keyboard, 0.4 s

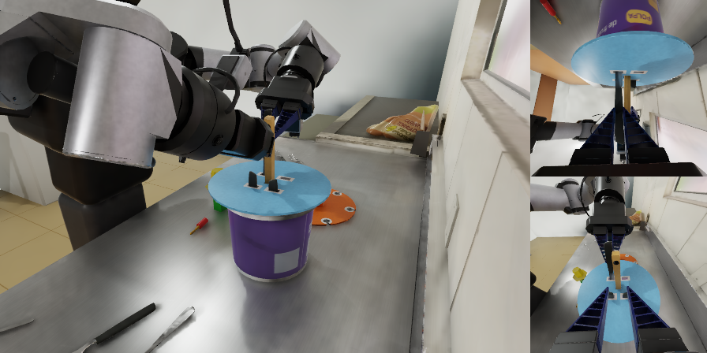R -11 171 490, 38 41 83, 91 0 -41, 35. L 7 175 574, -35 58 -73, 91 3 -42, 16. Camera 424, 0 41 91, 100 0 0

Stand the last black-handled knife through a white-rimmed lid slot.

L> f21 j1 x16
